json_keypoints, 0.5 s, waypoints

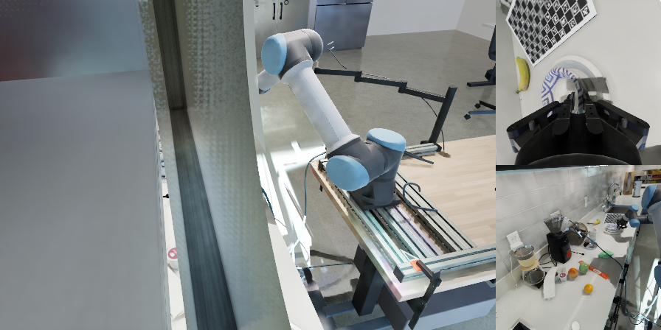R 525 -693 46, 46 -32 -83, -83 18 -53, 16. Camera 631 762 774, -19 -79 -58, -97 24 0
{"arm": {"points": [470.0, -653.9, 145.3, 539.4, -696.1, 55.2, 509.8, -689.5, 36.4]}}

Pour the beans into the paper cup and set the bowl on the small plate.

{"arm": {"points": [456.8, -644.5, 171.3, 527.4, -686.9, 81.8, 494.5, -679.5, 61.1]}}
